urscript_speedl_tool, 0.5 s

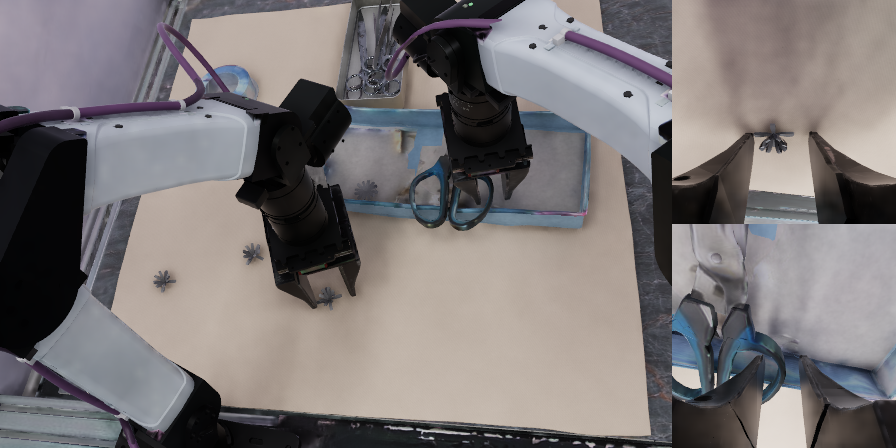R 17 662 427, 0 98 19, 100 -1 3, 28. L -174 687 335, -1 100 -1, 98 1 20, 39. Camera 703, -20 84 51, 97 23 0

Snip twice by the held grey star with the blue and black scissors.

speedl(in_tool([0.001, -0.001, 0.000, 0.00, 0.00, 0.00]), a=5) # right
rq_move(171) # right
speedl(in_tool([-0.003, -0.003, 0.002, 0.02, -0.02, -0.01]), a=5) # left
rq_move(141) # left
